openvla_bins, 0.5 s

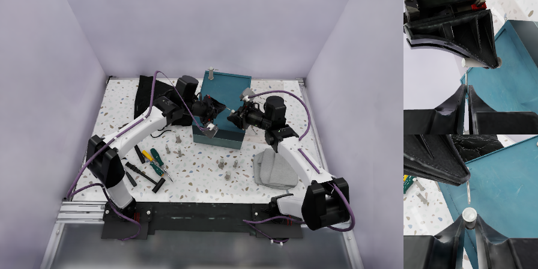R 115 -74 900, -79 -35 50, 58 -69 43, 13. L 81 -100 862, 91 15 38, -37 70 61, 2. Camera 979, -1 -50 -87

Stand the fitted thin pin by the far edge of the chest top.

128 127 127 128 127 127 0 129 128 128 128 128 128 0
